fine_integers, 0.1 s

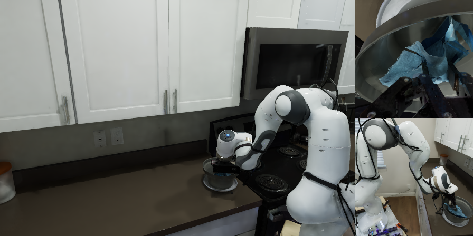R 503 -321 107, 25 -47 -85, 88 48 -1, 30. Camera 26 777 794, 56 -77 -30, -81 -59 0
50273,-32095,10705,13416,22678,-3986,3042

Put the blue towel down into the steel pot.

50510,-32250,9191,13448,22559,-3892,5
